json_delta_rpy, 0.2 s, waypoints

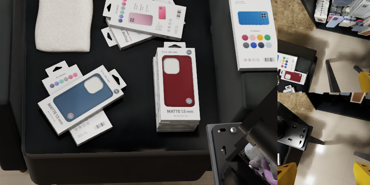R -31 16 446, 48 31 -82, 31 -94 -17, 68. L 223 342 545, 37 8 -92, 22 -98 1, 93. Camera -276 10 1229, 13 37 -92, 99 -9 10

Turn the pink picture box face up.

{"right": {"position": {"x": -26.0, "y": 11.0, "z": -13.2}, "rotation": {"roll": 3.1, "pitch": -1.9, "yaw": 0.2}, "grip": 0.72}, "left": {"position": {"x": -13.0, "y": 23.7, "z": -12.6}, "rotation": {"roll": 0.6, "pitch": -1.2, "yaw": 1.1}}}
